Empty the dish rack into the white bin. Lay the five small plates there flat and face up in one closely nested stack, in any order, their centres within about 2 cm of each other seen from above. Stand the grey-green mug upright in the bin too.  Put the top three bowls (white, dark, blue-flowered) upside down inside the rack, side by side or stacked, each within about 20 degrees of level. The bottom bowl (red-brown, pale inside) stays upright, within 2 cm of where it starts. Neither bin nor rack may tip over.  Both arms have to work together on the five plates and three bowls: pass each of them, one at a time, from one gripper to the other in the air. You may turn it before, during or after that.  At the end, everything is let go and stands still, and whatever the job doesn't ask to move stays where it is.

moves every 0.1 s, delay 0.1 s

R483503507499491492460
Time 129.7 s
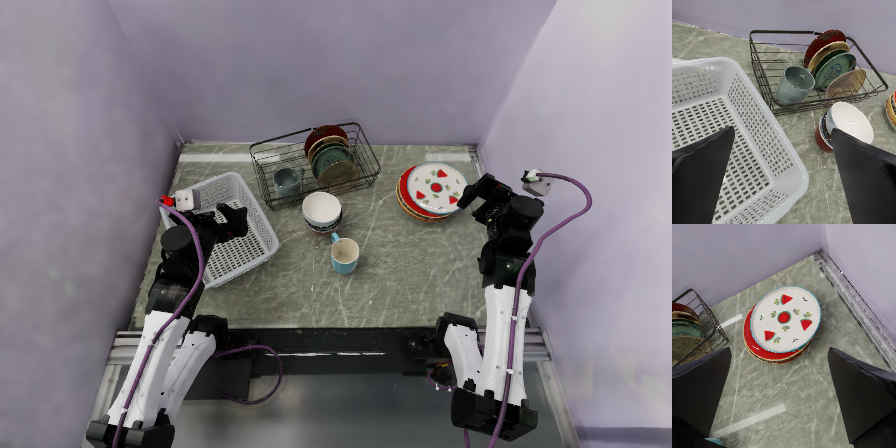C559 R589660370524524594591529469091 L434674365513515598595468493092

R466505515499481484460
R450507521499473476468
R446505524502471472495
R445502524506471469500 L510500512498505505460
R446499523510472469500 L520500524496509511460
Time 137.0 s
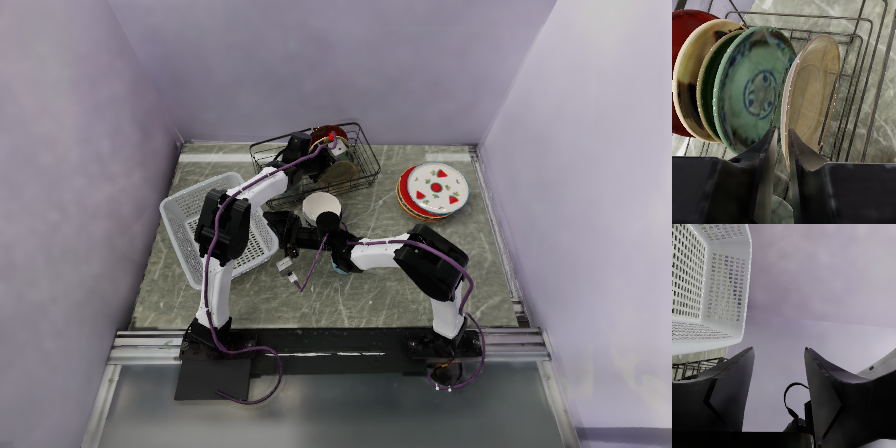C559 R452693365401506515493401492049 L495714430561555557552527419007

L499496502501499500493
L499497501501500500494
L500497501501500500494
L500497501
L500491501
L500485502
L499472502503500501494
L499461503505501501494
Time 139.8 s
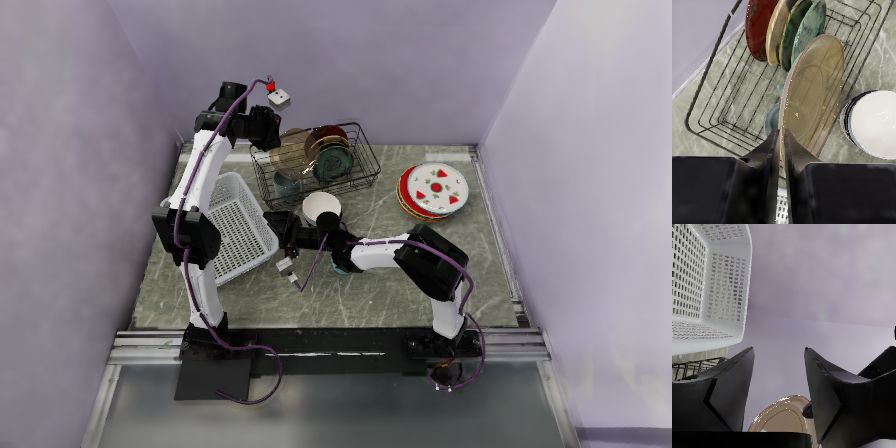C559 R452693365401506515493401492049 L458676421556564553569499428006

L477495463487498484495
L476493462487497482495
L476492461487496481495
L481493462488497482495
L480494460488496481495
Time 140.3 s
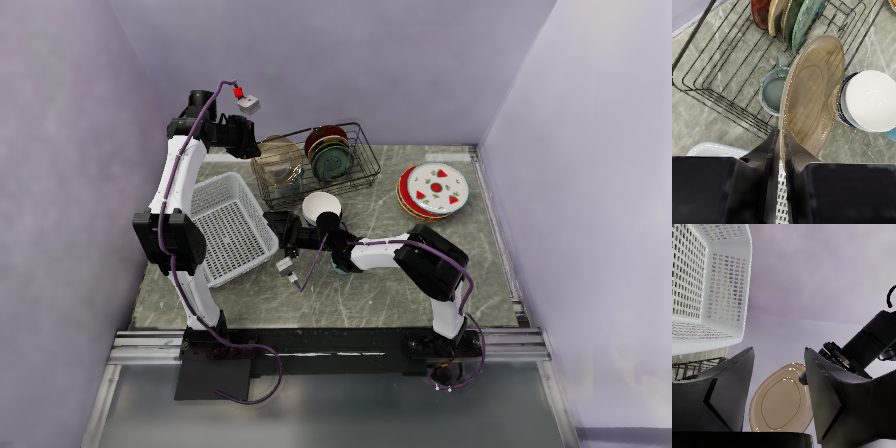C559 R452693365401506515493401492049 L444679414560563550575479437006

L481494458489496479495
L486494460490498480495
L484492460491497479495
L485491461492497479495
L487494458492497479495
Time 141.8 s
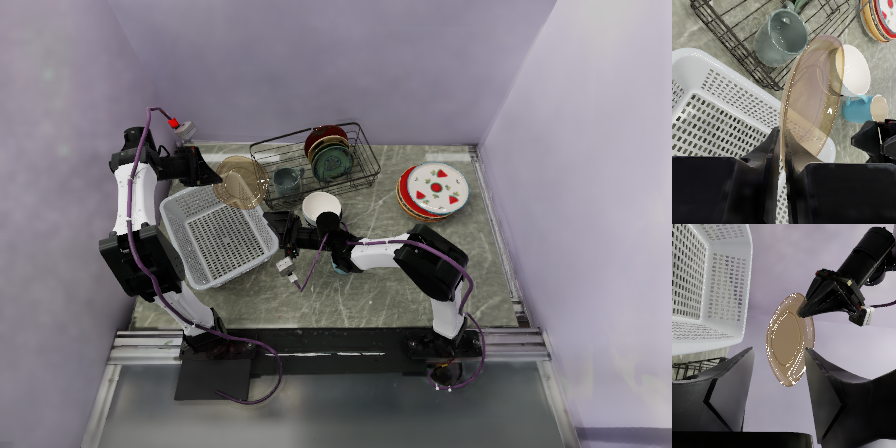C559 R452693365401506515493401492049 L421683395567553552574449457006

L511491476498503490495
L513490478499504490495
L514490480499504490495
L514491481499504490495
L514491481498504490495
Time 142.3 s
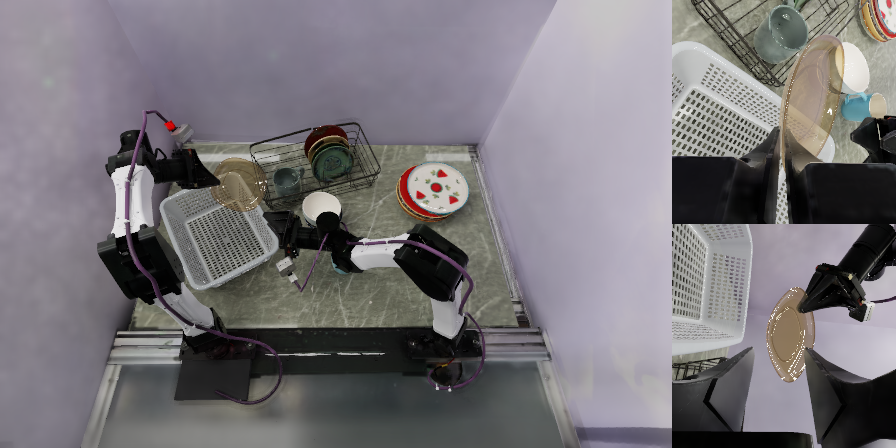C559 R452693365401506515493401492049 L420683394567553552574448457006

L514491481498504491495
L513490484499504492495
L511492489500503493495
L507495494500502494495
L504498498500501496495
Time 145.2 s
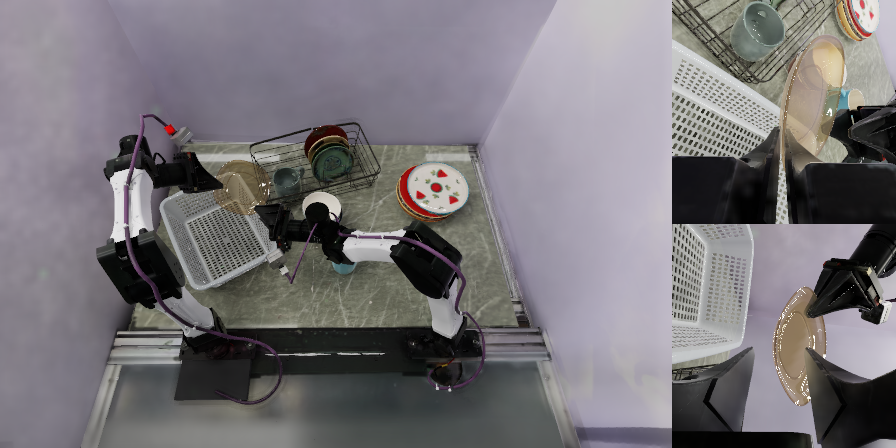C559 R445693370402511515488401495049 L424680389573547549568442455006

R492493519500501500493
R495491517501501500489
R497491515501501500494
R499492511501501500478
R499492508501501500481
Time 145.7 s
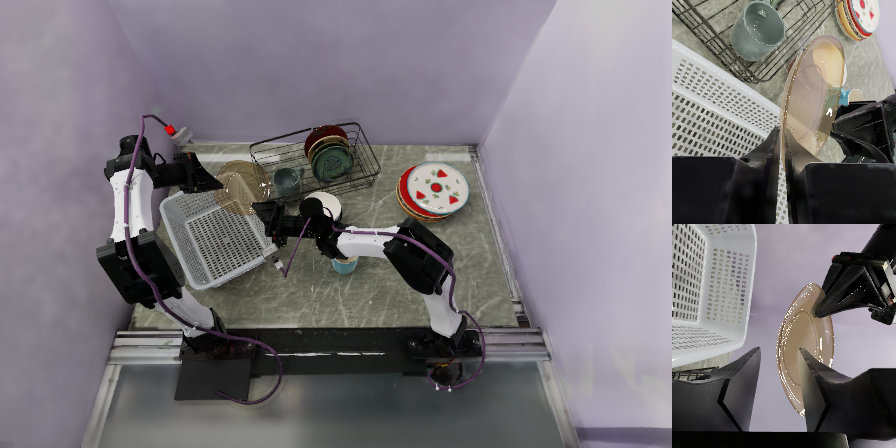C559 R443693373402511516488401496032 L424680389573547549568442455006

R499492508501501500486
R499492508
R499491508
R500492507
R501496505
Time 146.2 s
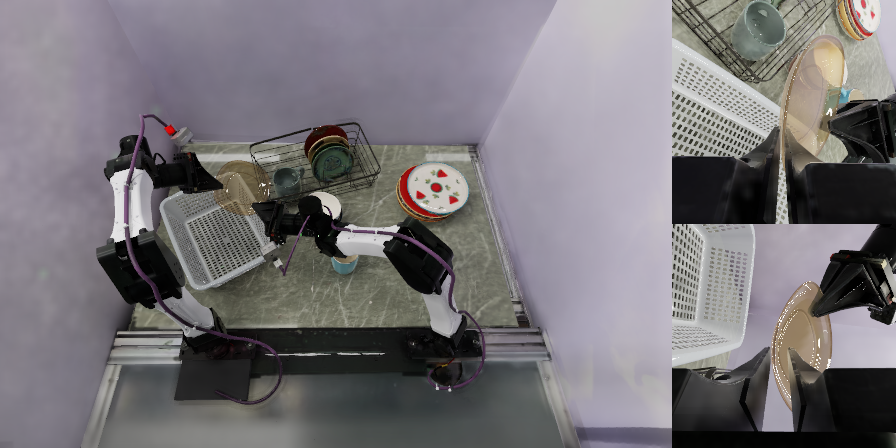C559 R443692374402512516488401496019 L424681389573548550568442456006

R501497503501500501482
R500498501501500501482
R499495500502500502490
R500489500502500503494 L500498500
R500490500501500503494 L500498500
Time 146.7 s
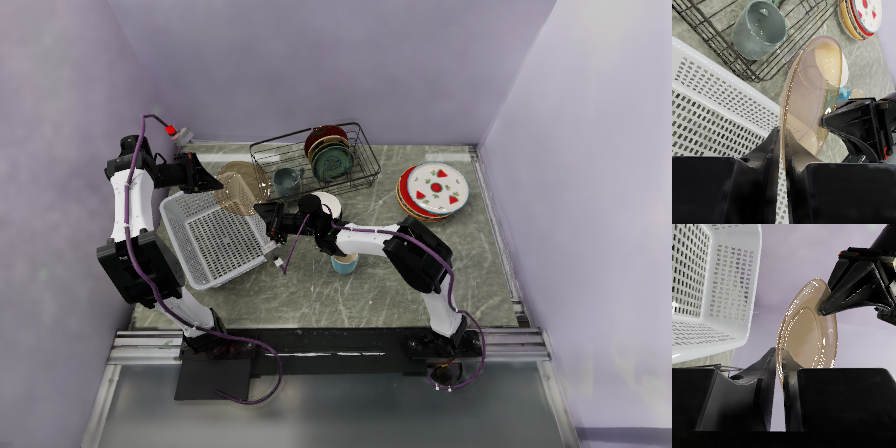C559 R443694375402514516485401496007 L424681389572548550569442456006

R500490500501500503494 L500497499
R500490500501500503494 L500497499501501500519
R500490500501500503494 L500497500501501500519
R500490500502500503495 L500498500500501500516
R500491500502500503495
R500493500
R500495500 L498499501
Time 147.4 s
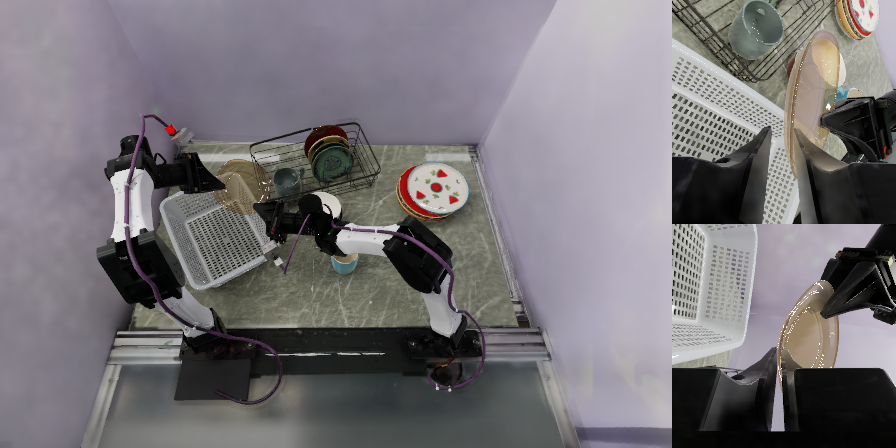C559 R443692375402511516488401496006 L424680389573548549568441456023

R500497500 L498500501
L495497500
L490494498
R502499498 L482487496
R503499497 L477483493
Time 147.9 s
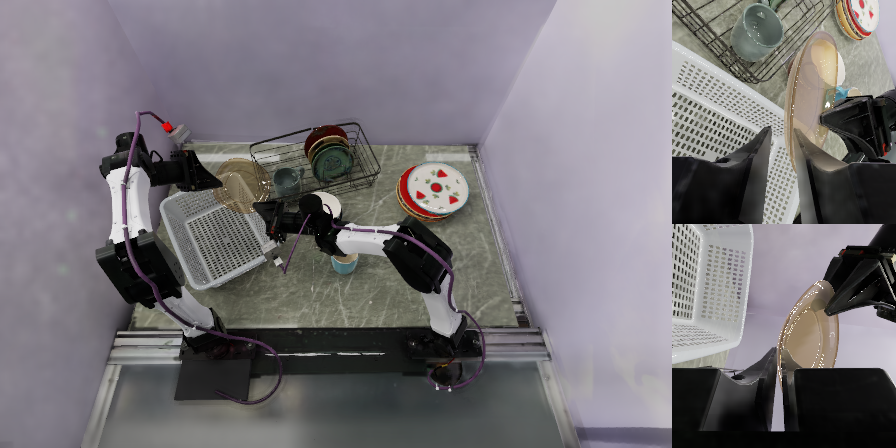C559 R443692375402511516488401495006 L421676389572547550569444454023

R490507498493501497495 L494480493497500499500
R477515499486502495495 L513479493496501498500
R477515500486502495495 L521487493496501498500
R470527500481503492495 L518491494496501498500
R467544495476503488495 L510494495
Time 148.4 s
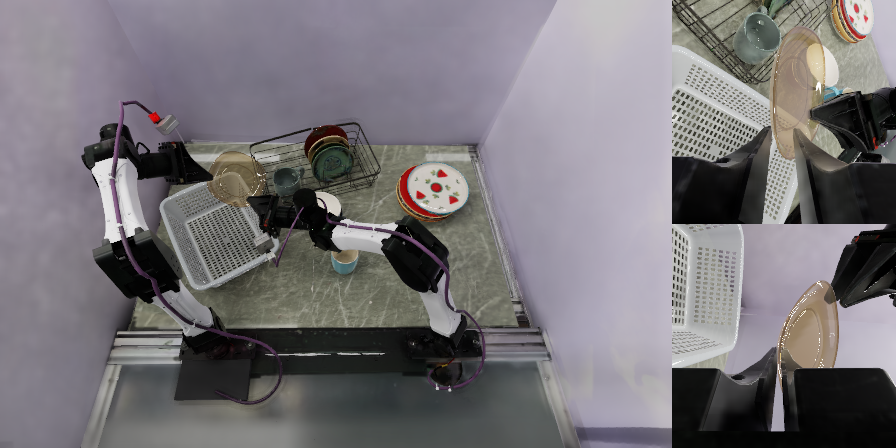C559 R438687378402509517491400502006 L420670389572548551569445454024

R460553493471504485495 L508495494497499498500
R457562489468505482495 L515494490495501495500
R459571485466506479495 L526494485493504491500
R471570483472504480495 L535493480491506487500
R472572479472504480493 L541492477489507483500
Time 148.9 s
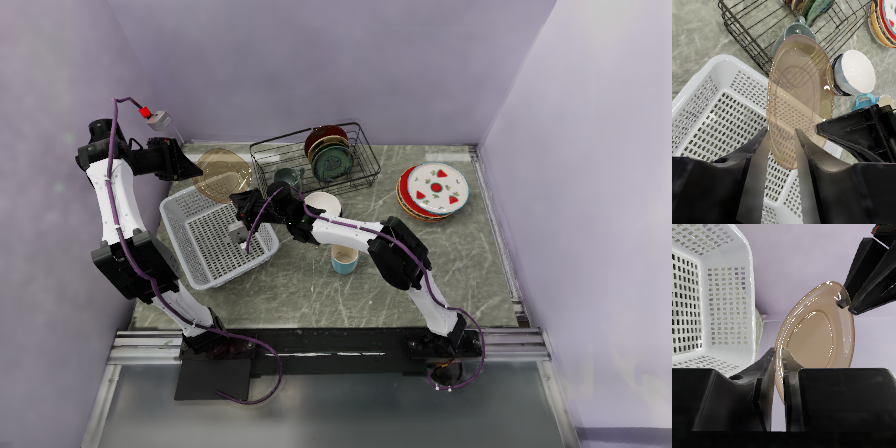C559 R424689380404517520488404526008 L409671394558554561581462456026

R483572479477502481493 L549491473487509479500
R487572480480501482493 L553490471487510478500
R495574480484499482493 L559490468485511475500
R497574481486498482493 L561489468485511474500
R497574481486498482493 L560489468485511474500
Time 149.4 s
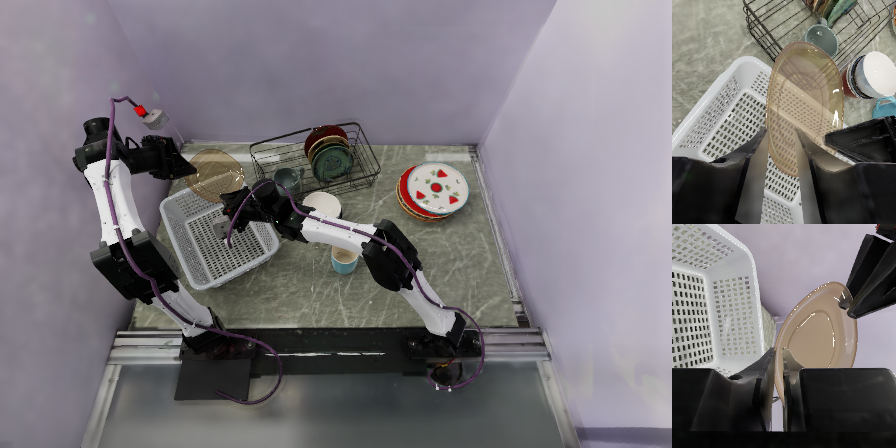C559 R420688380404519521489407534008 L406672395554555563584466457026

R497574481486498482493 L560489468485512474500
R497574481486498482493 L561489468485512474500
R498574481487498482493 L561489468485511474500
R498574481487498482493 L561489468485511474500
R498574481487498482493 L561489468485512474500
R498574481487498482493 L561489468485511474500
R498574481487498482493 L561489468485511474500
R498574481487498482493 L561489468485512474500
R500500500500500500493 L500500500500500500500
hold
R500502499 L502500500
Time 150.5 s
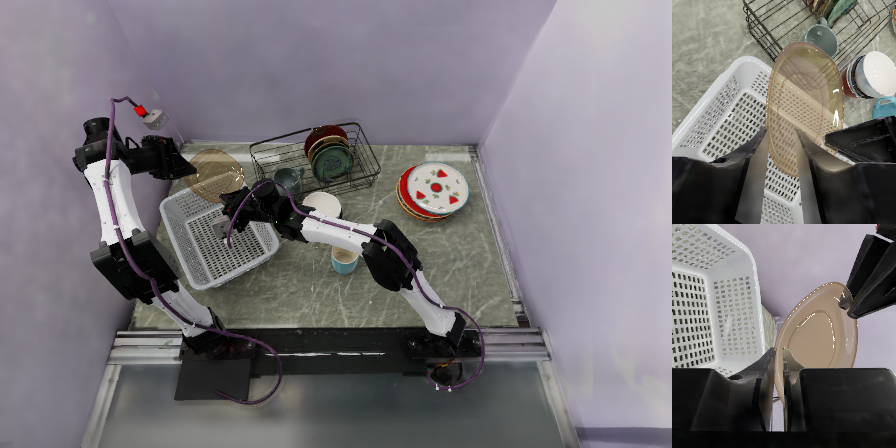C559 R420687379404518521490407534008 L405672395554555564584467458025

R499505496 L506500499
R499506495 L507500499498501498500
R499506495 L507500498498501498500
R499507495 L507501498498501497500
R500507495 L507501498498501497500
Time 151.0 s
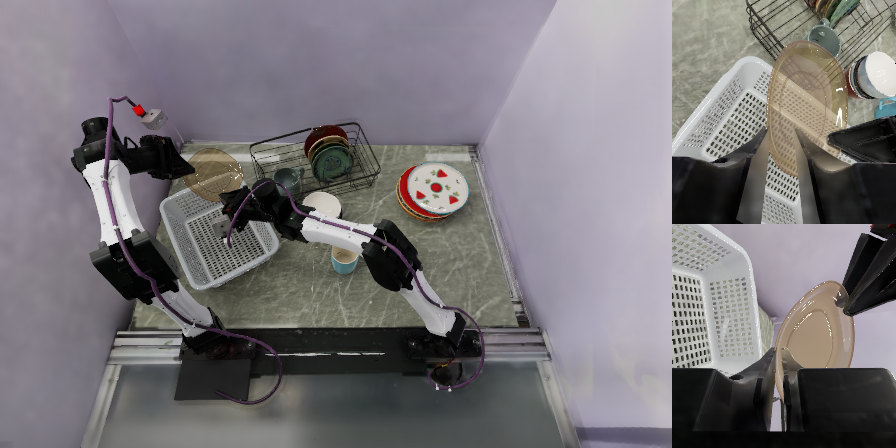C559 R420687380404518522490406534007 L405671396554555564584467457025

R500507497 L506502498498501498500
R507509497 L505501497498501498515
R513511497 L504499496499501498515
R522515495 L503493492499501498515
R529515493 L499485491501501500505
R526519492 L500474489503500500495
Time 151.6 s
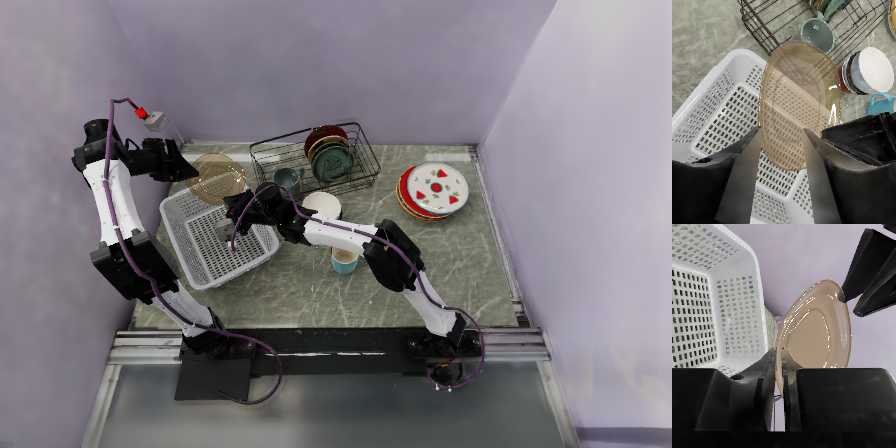C559 R424692377404521521487407536006 L407671393557556561582462458043

R520515495 L500468488503500502493
R500505498499500502495 L504472489502499502486
R483499497496500501500 L506473490502499503491
R477493498495500501495 L505483494501499503494
R471508497491501496496 L502489496501498503500
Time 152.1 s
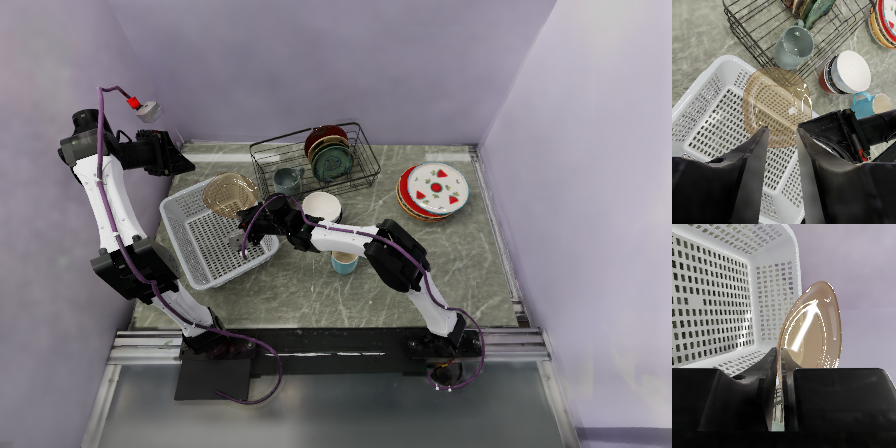C559 R426699377405526520484410541006 L411661389558554561581462456028

R469532490486501490495 L499494498501498503500
R475541488486501488496 L495497500501497503500
R478550487485502486495 L494497500502497503500
R483550488486503485496 L493496501503497504500
R483542492488503487496 L493496502503497504500
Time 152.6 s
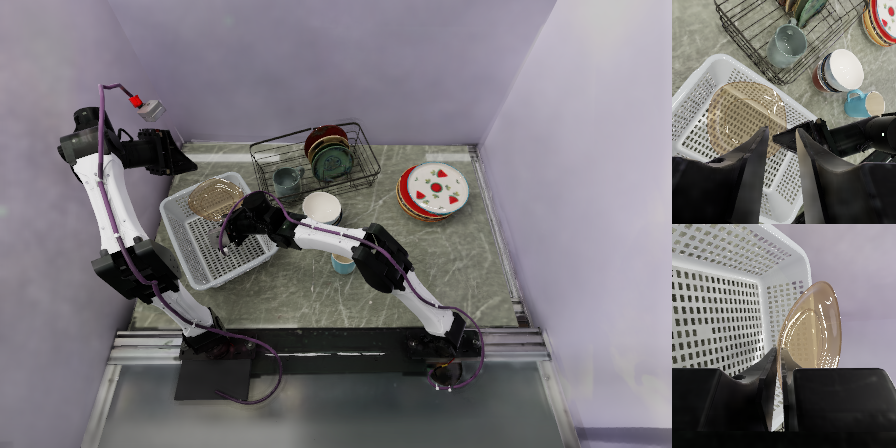C559 R416707373408536515477419553005 L412660388559554560581461456028

R487538494491503490496 L493496502503497504500
R493536494493502492496 L493498502502497504500
R496533496495502493496 L493500502501498503500
R496527498496502495496 L495502502
R494520498498501497496 L497503502
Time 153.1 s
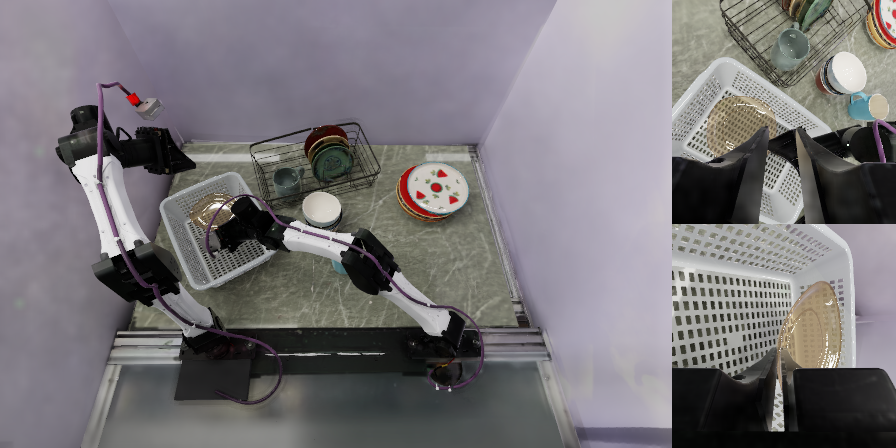C559 R413717372412546514471426561005 L411658388557554562582464456028

R494516497498501498496 L497503502
R494514497 L498502502
R493514497499500498496 L499502501
R493516497 L499502501
R494514497 L499502501
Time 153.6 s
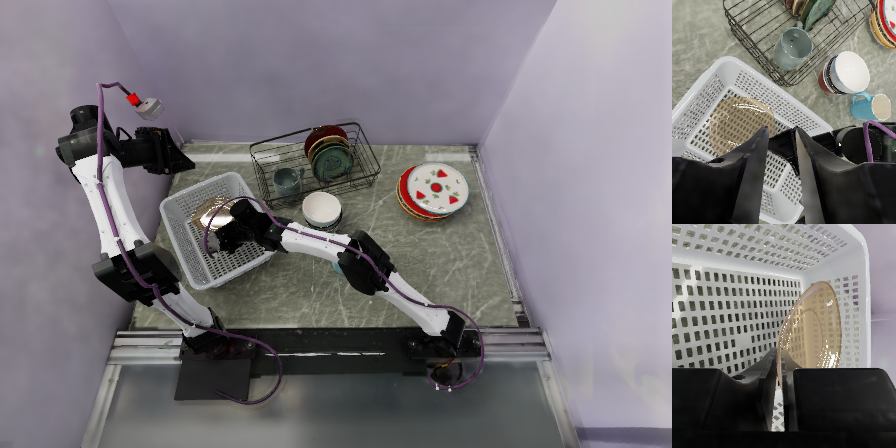C559 R412720372413547513471428562005 L411658388556555562583465457028

R496513496 L499502501
R497510496 L499502501
R496508497 L499502501
R496507497 L499502501
R496507497
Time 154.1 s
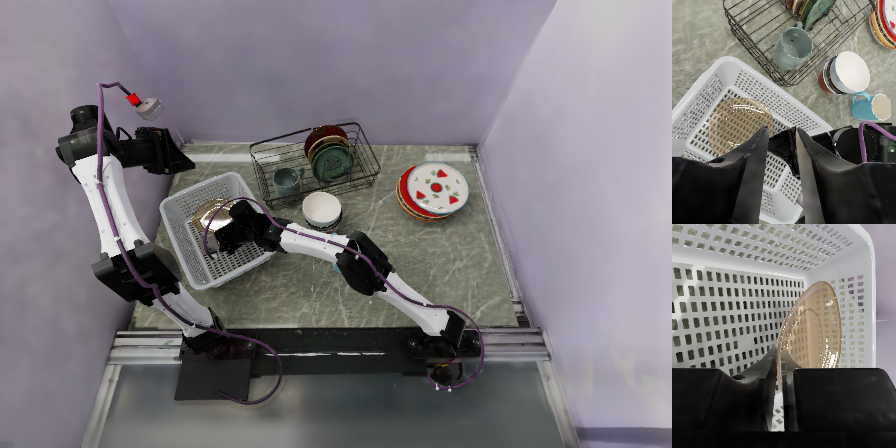C559 R412722372413548513470428563005 L411659388556555562583464457028

R497507497
R499506497
R500502499
hold
R501498502
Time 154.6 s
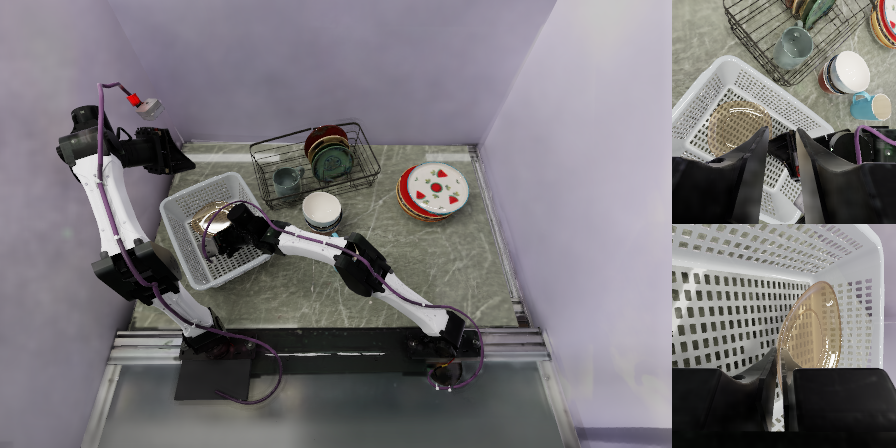C559 R411724371414549513469428563005 L411659389556555562583464457028

R500498502
R500498502
R500498502
R500499501
R500499501
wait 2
R502507499500498498496
R503515497501496497496
R504523495502493495496
R505531494503491494496
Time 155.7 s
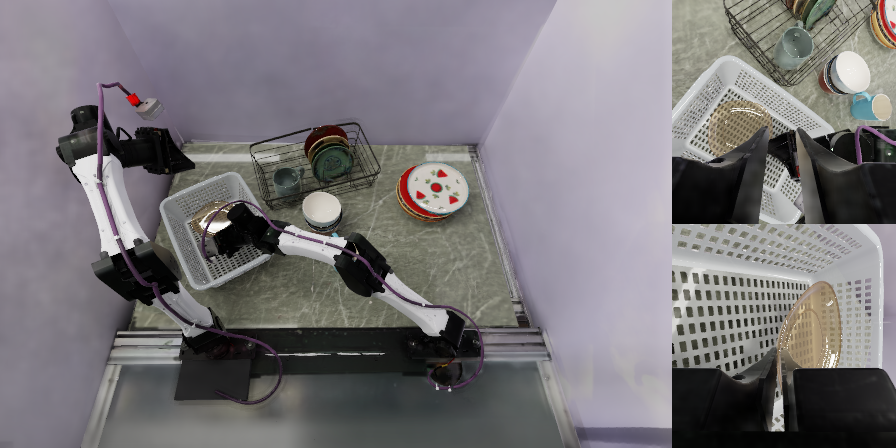C559 R411724371414549513468428562005 L411659389556555562583464457028

R505535493502490494496
R505537492502489493496
R504532493501490494496
R505527494501492495496
R504518497500494496496
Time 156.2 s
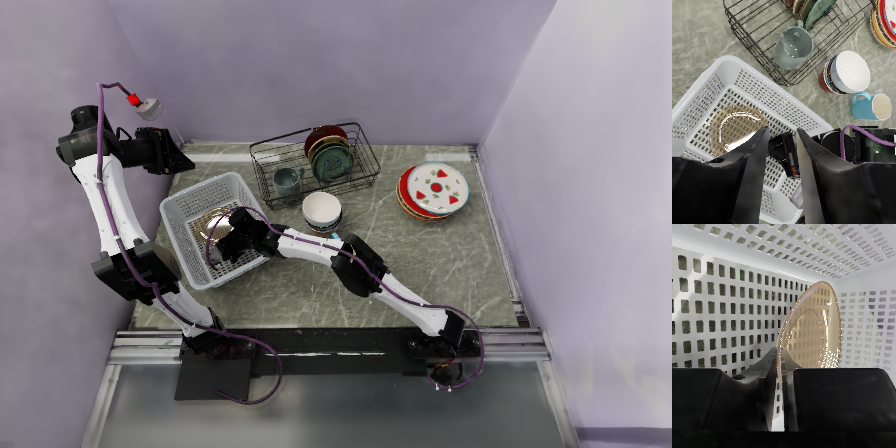C559 R411734368416554507459429557005 L411659389556555562583464457028

R503509499501495498496
R502505500499496499514
R501504501498496498507
R501506501495497498510
R503512500493497495500
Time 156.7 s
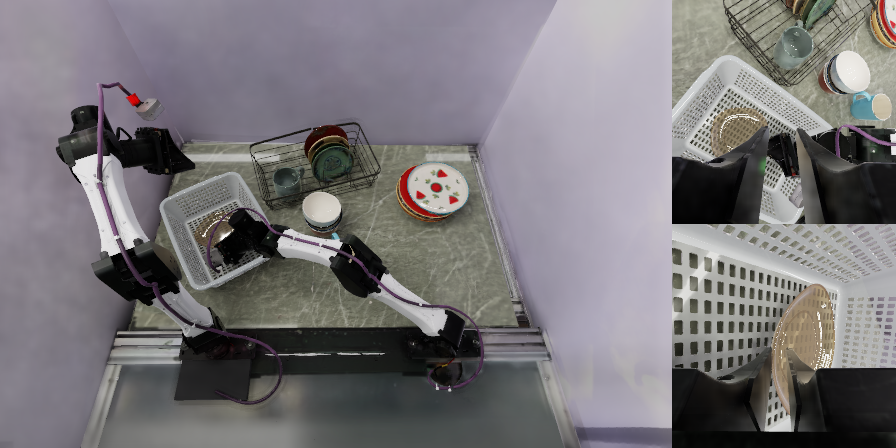C559 R410732369415552505459428555014 L411659389556555562583464457028

R508521497492498493506
R510525496491498492505
R512525493490498491505
R511521492490499492500
R512519492490499493500 L509506510502502503500
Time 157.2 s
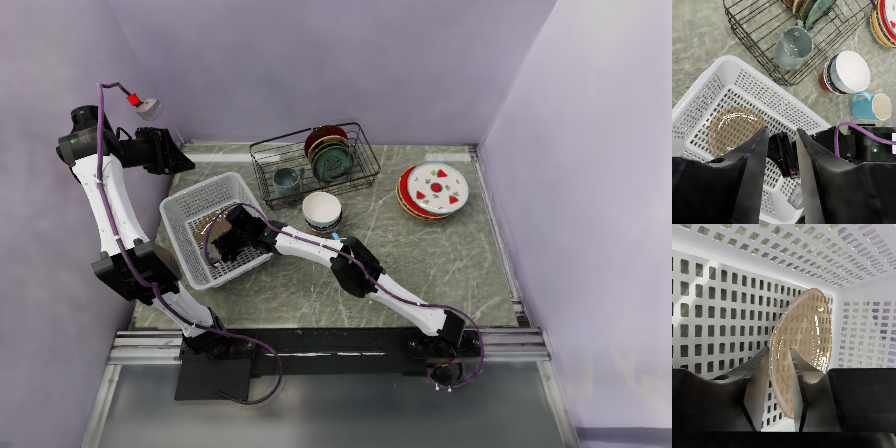C559 R409732369416554502456430557021 L411659389556555562583464457028

R513519491490499493500 L517513521504505505500
R512518490490499493500 L525520530505507507500
R512516490490499494505 L530524534505508509500
R512514489490499494505 L527524537506507510500
R512512489491499494500 L524525538506505511500
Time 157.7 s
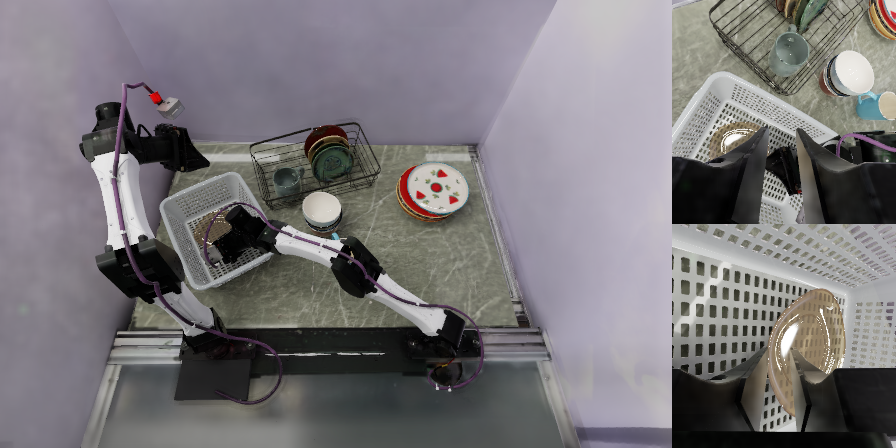C559 R410734367418557499454435560026 L420663396560555558579472445028

R512512488490499494500 L525528539506504510500
R512511488490499494500 L526531539506504510500
R512510487489499493500 L528529538506504509500
R513505486490499493500 L528527538507503509500
R513499485491499494500 L530526536508503509500
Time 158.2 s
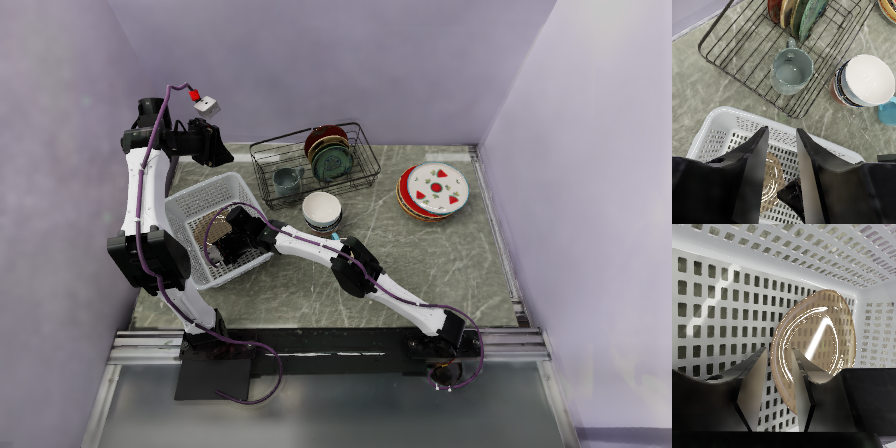C559 R412734365419559497453439563026 L432671407561556556574484435028

R513496484493499495500 L531527535508503508500
R516480485495498498522 L533526534508503508500
R520465486496497501522 L534525533509503507500
R520447489498496505516 L535526532509503507500
R518439494502494510500 L536526530509503507500
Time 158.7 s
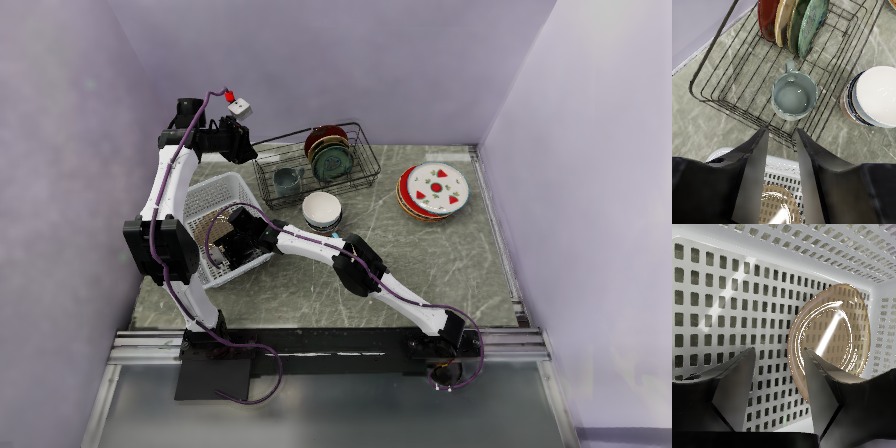C559 R416731362421561495451442565047 L446679416563555554568494427028

R520440502504493513500 L536525530510503506500
R524448509506492513500 L537525529510503506500
R526458512507492513500 L537525527510503506500
R527463511508491513500 L538525527510502506500
R527465508509490514500 L539525526511502505500
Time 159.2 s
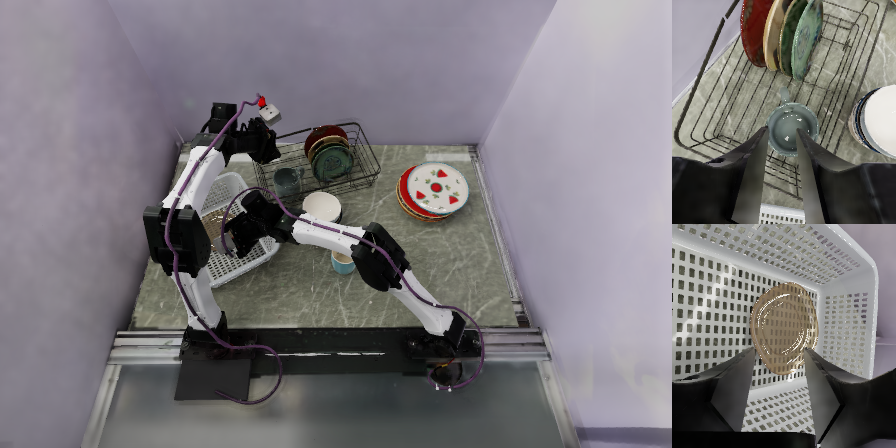C559 R424713367413549495458430558048 L461687424566553554561504421028

R526465505511489514500 L539526525511502505500
R526465505512489515500 L538527524511502504500
R527465505513489515500 L538527524510502504500
R529469504513490514500 L536529525509501503500
R531471503513490514500 L535530526509500503500
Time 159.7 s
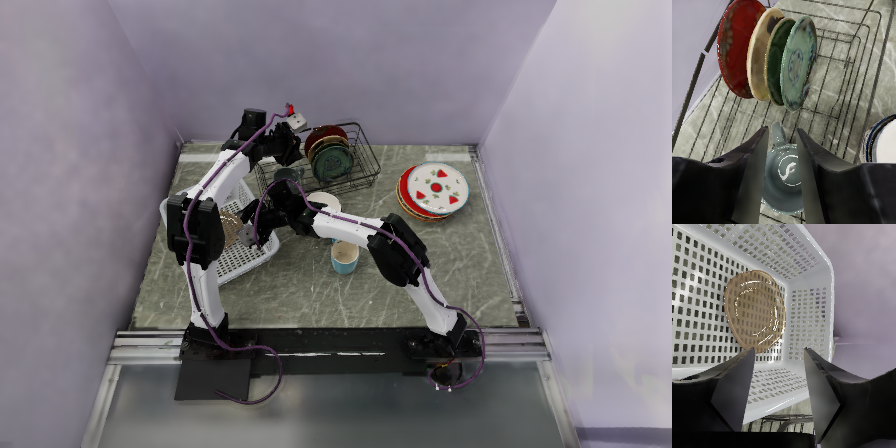C559 R433704373407535494466417544048 L476697430568551552555512417028

R531474501514490513500 L534526528509499502500
R536474500516490514500 L524511524510498501500
R541473500519489515500 L514496519510497501500
R533479497514491512500 L506487513509497500500
R534478496516491512500 L503485512508497500500
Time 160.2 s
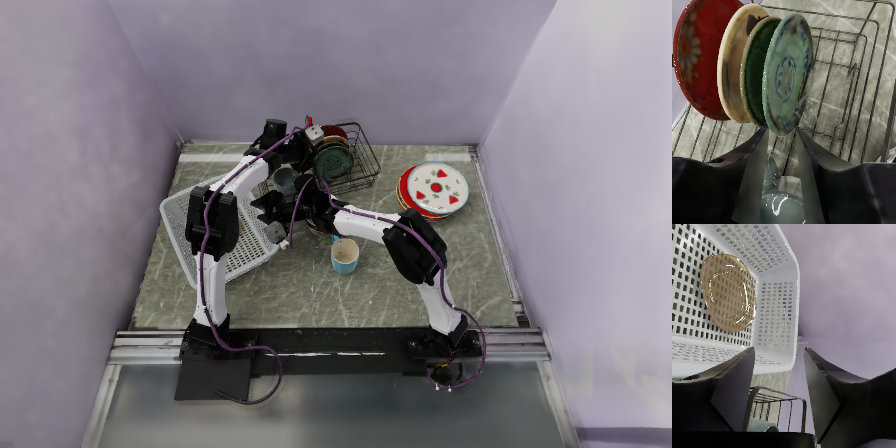C559 R445697377403522492477406526048 L483707435568551552553514416028

R536479494518490513500 L503487510507497500500
R531487490514491509500 L503487509507497500500
R534486491515492509500 L503490507506497500500
R532485491515493509500 L503493504504498500500
R533488487515493508500 L503496501
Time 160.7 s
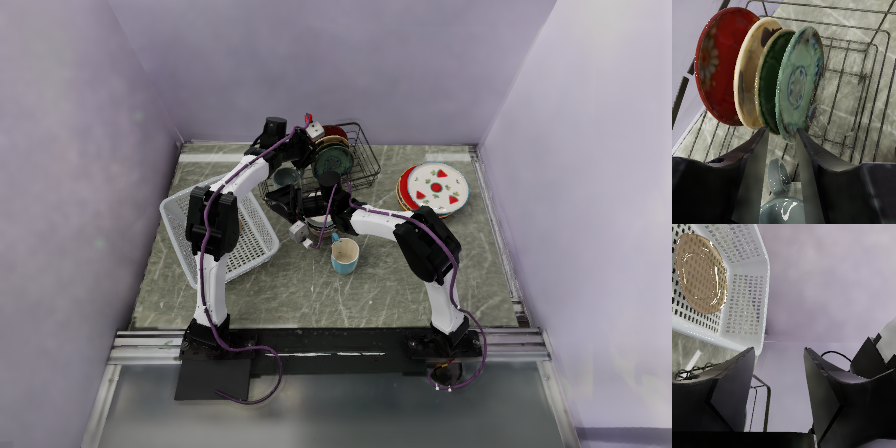C559 R455692378401511489488401507048 L484705438567548556555519419028

R525491489511494505500 L501498499
R522492489509495504500
R520495488507495503500 L499500498
R521498487506496502500 L499500498
R520500490505496501500 L500500498
